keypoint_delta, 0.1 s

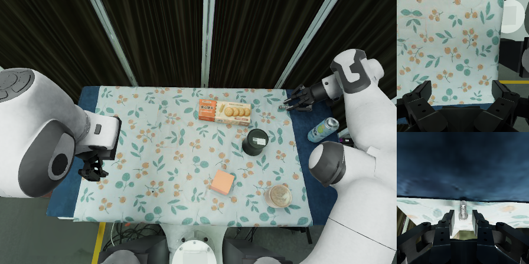R 407 840 479, -72 69 -8, 10 -1 -99, 27. L -250 560 157, 1 100 -3, -3 -3 -100, 85. Camera 866, 0 92 38, 100 0 0

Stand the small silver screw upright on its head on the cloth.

R501502500503502474498503527
